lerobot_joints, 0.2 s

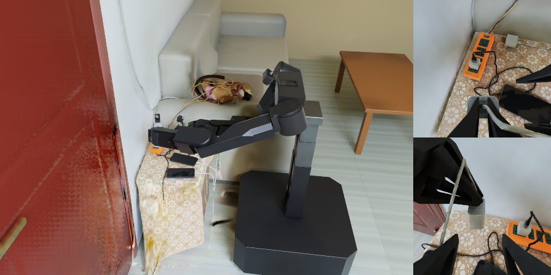R joints -22 3 29 -87 -10 -14 36, 563 -40 153, 90 25 -35, 27 -96 0, 55. L joints 69 -9 -70 31 53 -54 -25, 621 -15 172, 19 -74 -65, -97 -25 0, 9. Camera 162 1500 1239, 11 -82 -56, -99 -14 0
{"right_j1.pos": -22.5, "right_j2.pos": 3.4, "right_j3.pos": 29.1, "right_j4.pos": -86.7, "right_j5.pos": -10.3, "right_j6.pos": -14.0, "right_j7.pos": 35.8, "right_grip.pos": 55, "left_j1.pos": 69.3, "left_j2.pos": -8.6, "left_j3.pos": -70.2, "left_j4.pos": 31.0, "left_j5.pos": 52.6, "left_j6.pos": -53.6, "left_j7.pos": -24.6, "left_grip.pos": 9}

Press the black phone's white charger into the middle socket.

{"right_j1.pos": -22.9, "right_j2.pos": 2.8, "right_j3.pos": 29.4, "right_j4.pos": -86.0, "right_j5.pos": -10.0, "right_j6.pos": -14.2, "right_j7.pos": 35.5, "right_grip.pos": 54, "left_j1.pos": 69.4, "left_j2.pos": -8.7, "left_j3.pos": -70.1, "left_j4.pos": 30.7, "left_j5.pos": 52.5, "left_j6.pos": -53.8, "left_j7.pos": -24.0, "left_grip.pos": 0}
